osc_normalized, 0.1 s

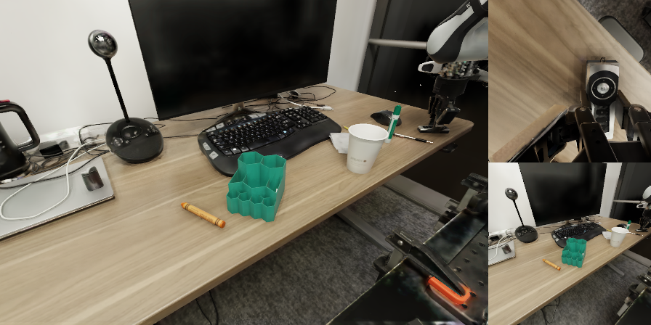R 576 -422 17, -4 -3 -100, -73 69 1, 28. Camera 247 457 367, 75 -39 -54, -49 -87 -4

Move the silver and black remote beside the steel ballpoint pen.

[0.000, 0.000, 0.000, 0.000, 0.000, 0.000, 1.00]
